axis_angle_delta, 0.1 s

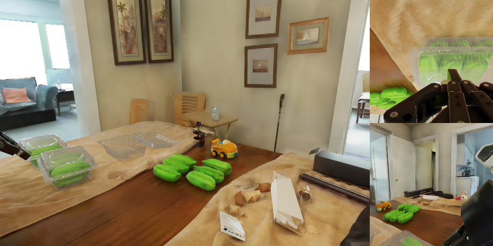R 272 409 146, 62 -4 -79, 5 100 -1, 0. Camera 201 -448 435, 64 72 -27, 75 -66 -2

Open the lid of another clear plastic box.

position: 0.2 0.2 -2.0; rotation: 0.91 0.33 -0.24 0.3
